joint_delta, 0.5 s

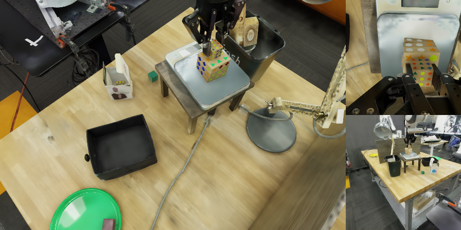R joints 10 21 -8 -107 -1 139 19, 681 16 252, 19 -6 -98, 29 96 0, 30. Camera 852 -312 618, -30 34 -89, 75 66 0

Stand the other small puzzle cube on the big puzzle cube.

R500510500506500510502470
